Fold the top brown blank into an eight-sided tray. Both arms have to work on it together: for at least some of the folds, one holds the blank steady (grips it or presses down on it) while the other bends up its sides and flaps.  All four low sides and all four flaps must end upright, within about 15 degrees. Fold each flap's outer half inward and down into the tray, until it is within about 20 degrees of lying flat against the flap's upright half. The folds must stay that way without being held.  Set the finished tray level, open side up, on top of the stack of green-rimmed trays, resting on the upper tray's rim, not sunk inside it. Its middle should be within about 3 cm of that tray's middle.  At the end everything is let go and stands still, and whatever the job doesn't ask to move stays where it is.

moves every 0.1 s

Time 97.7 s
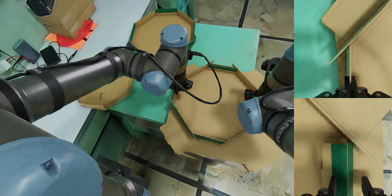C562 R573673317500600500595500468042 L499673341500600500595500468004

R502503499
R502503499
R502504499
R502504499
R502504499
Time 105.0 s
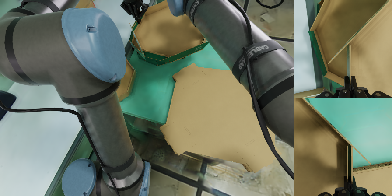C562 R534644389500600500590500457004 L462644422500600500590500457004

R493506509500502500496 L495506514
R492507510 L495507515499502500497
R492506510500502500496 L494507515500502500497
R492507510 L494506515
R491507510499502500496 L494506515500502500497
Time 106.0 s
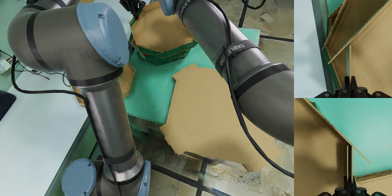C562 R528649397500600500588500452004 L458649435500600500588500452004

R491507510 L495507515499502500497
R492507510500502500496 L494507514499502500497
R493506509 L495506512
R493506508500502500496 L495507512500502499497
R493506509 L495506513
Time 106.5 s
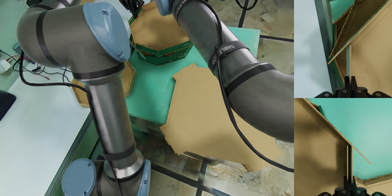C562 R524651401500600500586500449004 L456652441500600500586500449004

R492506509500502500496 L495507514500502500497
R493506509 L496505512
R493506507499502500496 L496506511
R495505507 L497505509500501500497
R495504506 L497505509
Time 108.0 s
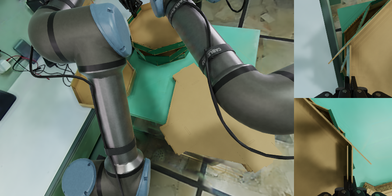C562 R520657407500600500584500446004 L454657449500600500585500447004

R500505500 L500505500
R500504500 L500506500
R500504500 L500505499
R500504500 L500505499
R500504500 L500505500
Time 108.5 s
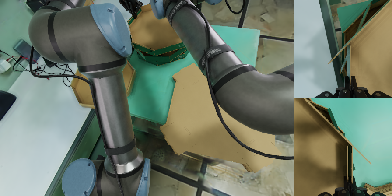C562 R520658407500600500584500446004 L454658449500600500585500447004

R499504500 L500504500
R499504500 L500505500
R499504500 L500504500
R500503500 L500504500
R500504500 L500505499
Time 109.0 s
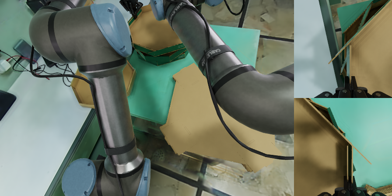C562 R520660407500600500584500446004 L454659449500600500585500447003

R500504500 L500505499
R499502500 L500504500
L500502500
L500502500
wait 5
R500501500500500500530 L500501500499500500531
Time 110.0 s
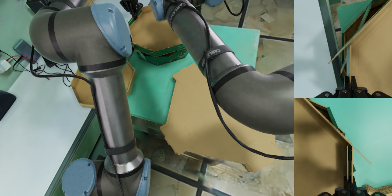C562 R520660407500600500584500446004 L454660449500600500585500447003

R500500500500500500530 L500500500499500500531
R500496500500500500530 L499497500500500500531
R500493500500501500517 L499494500500500500519
R500475500 L499476500500500500507
R500460500 L500458500
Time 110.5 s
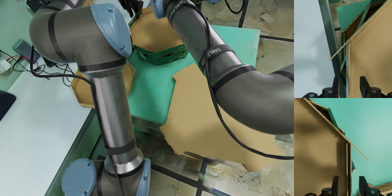C562 R520655407500600500584500446034 L454656449500600499585499447034

R500443500 L500442501
R500441500 L499438501
R500462500 L499458501
R500485500 L499481500
R501503500
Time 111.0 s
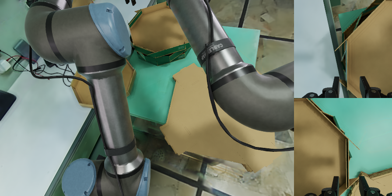C562 R520637407500600500584500446034 L454639449500600500585499447034

R501502500
R501502500
hold
hold
hold
hold
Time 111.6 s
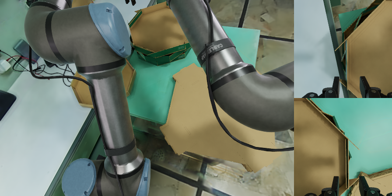C562 R520638407500600500584500446034 L454638449500600500585500447034

hold
hold
hold
hold
hold
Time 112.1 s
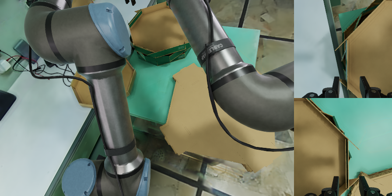C562 R520638407500600500584500446034 L453638449500600500585500447034

hold
hold
hold
hold
hold
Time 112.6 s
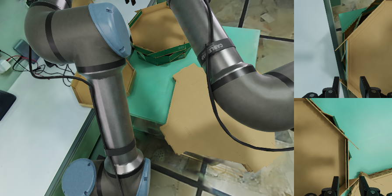C562 R520638407500600500584500446034 L453638449500600500585500447034

done
